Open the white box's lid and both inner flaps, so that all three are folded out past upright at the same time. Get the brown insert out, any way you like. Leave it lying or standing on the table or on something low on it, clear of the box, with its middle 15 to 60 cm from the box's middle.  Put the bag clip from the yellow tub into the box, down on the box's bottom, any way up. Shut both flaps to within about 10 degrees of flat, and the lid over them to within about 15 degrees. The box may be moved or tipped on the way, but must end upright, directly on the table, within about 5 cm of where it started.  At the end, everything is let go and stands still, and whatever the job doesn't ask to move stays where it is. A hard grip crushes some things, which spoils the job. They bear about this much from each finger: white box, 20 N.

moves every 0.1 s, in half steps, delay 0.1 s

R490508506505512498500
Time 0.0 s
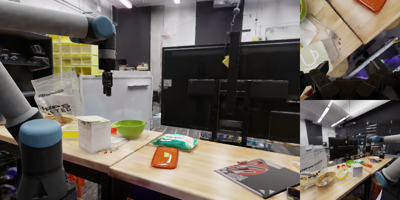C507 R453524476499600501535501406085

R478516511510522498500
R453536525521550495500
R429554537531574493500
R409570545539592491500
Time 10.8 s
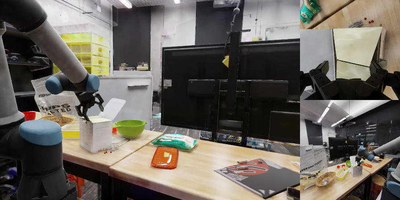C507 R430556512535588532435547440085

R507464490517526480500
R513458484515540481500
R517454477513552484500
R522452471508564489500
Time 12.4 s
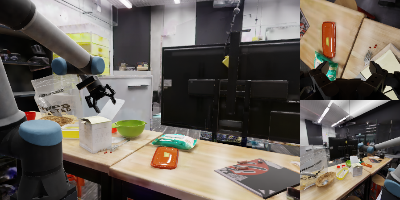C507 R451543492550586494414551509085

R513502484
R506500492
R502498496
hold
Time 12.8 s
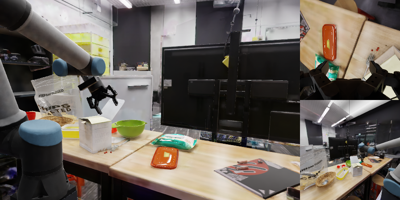C507 R453544489550586494414550510085

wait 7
R486502509500492500500
R473504517499482497500
R438506540501462494500
R409508558500442491500
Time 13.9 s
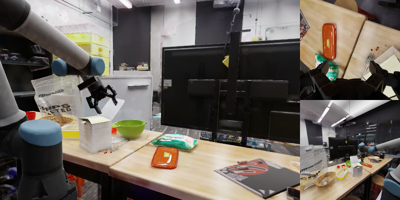C507 R451544490550586495414550508085

R394518569501432489500
R387526574502428488500
R401532564501436489500
R415538555501446489500
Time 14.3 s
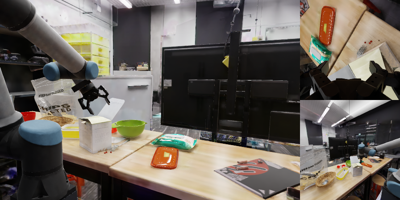C507 R440545498553584509417554487085

R438534540502460492500
R456530529501470494500
R473520517500482496500
R484512510499488497500
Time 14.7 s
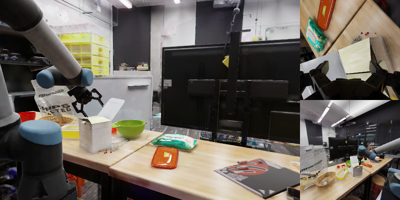C507 R432549503553582520423557472085

R490508506501494498500
R495504504
R496504503
hold
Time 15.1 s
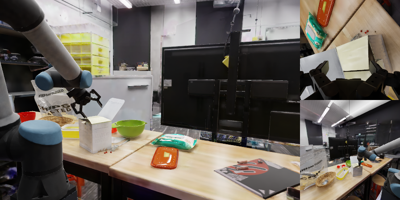C507 R431550504553582522424557469085

hold
hold
hold
hold
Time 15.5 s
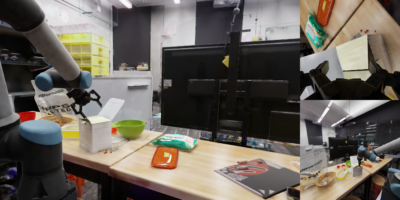C507 R430550504553582522424558469085

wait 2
R502502501
R502506501
R504516502
R504524502
R506526505
R510526507
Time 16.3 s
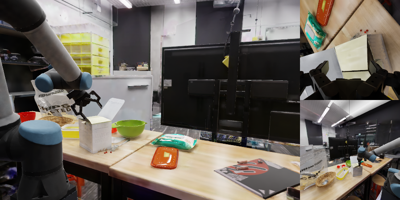C507 R430552504553582522424558469085

R512522511
R516516513
R517510516499498497500
R517504516
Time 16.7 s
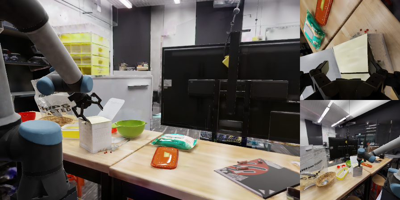C507 R432555505553582522424558469085

R515498515502500492500
R513490514504502488500
R512480511506504488500
R511474510507506486500
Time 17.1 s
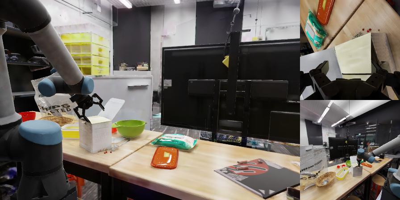C507 R433555507555580522426560469085

R510466507506508489500
R509462505504510493500
R513454498502518501500
R515448492500526504500
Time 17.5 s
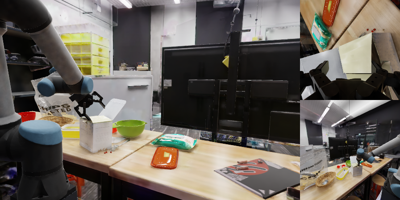C507 R435552507560577522428564472085

R526444480499544511500
R539444469499558515500
R555450454499564520500
R567456445500564522500
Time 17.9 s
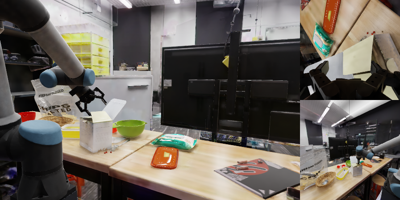C507 R437547505559579512422561483085

R575468435500556522500
R579478431501546521500
R572490432501534516500
R566500435502524510500
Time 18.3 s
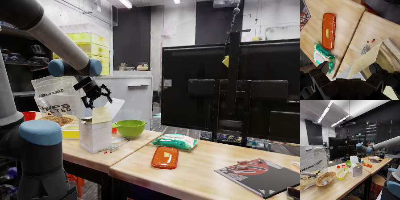C507 R446543498553585498416553502085

R551506450502514505500
R538510461501508503500
R525506475
R515504485
